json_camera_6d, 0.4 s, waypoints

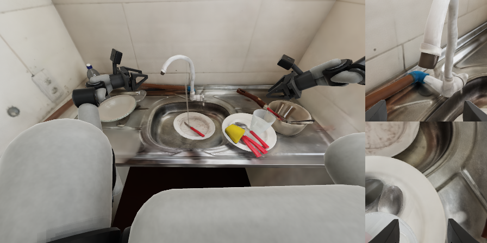R 349 -113 554, -53 21 82, 55 -64 53, 32. L -173 -200 599, 76 -39 52, 64 54 -55, 50. Base. Camera 523, -1 -70 -72
{"right": {"position": [0.349, -0.113, 0.554], "rotation": [-0.638, -0.735, -0.227, 0.553, -0.644, 0.529], "gripper": 0.032}, "left": {"position": [-0.173, -0.200, 0.599], "rotation": [0.067, -0.750, -0.658, 0.642, 0.537, -0.547], "gripper": 0.050}, "base": [0.000, 0.000, 0.000]}

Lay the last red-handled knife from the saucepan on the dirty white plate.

{"right": {"position": [0.465, -0.063, 0.599], "rotation": [-0.840, -0.429, -0.332, 0.199, -0.813, 0.547], "gripper": 0.033}, "left": {"position": [-0.173, -0.200, 0.599], "rotation": [0.069, -0.750, -0.658, 0.643, 0.537, -0.546], "gripper": 0.049}, "base": [0.000, 0.000, 0.000]}
